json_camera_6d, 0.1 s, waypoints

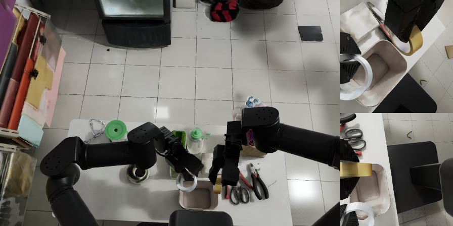R 178 247 995, -2 70 71, -98 -15 12, 24. L 89 242 1063, 40 57 72, -70 69 -16, 12. Camera 1262, -2 -41 -91
{"right": {"position": [0.178, 0.247, 0.995], "rotation": [-0.194, 0.694, -0.694, -0.981, -0.150, 0.124], "gripper": 0.024}, "left": {"position": [0.089, 0.242, 1.063], "rotation": [0.593, 0.440, -0.675, -0.700, 0.695, -0.162], "gripper": 0.012}}

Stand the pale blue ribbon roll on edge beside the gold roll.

{"right": {"position": [0.108, 0.283, 1.020], "rotation": [-0.088, 0.809, -0.582, -0.996, -0.065, 0.061], "gripper": 0.009}, "left": {"position": [0.051, 0.187, 1.065], "rotation": [0.556, 0.041, -0.830, -0.484, 0.828, -0.284], "gripper": 0.000}}
